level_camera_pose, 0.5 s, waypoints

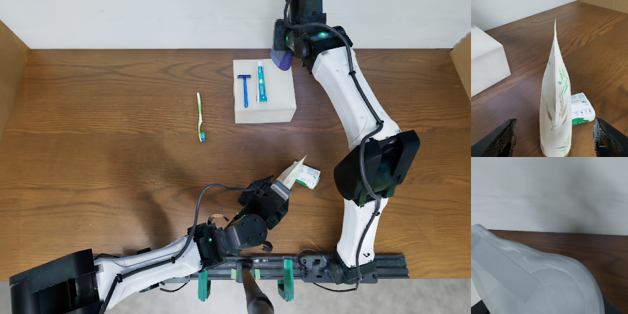R 143 539 537, -3 63 77, 100 0 4, 43. L 108 616 135, 63 31 71, 75 1 -67, 54. Camera 792, 0 95 32, 100 0 0
R536635384497563577600500504043 L527654284563531571575501433054

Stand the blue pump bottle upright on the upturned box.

R536642384497564576600500504035 L534652290564528571574500433054
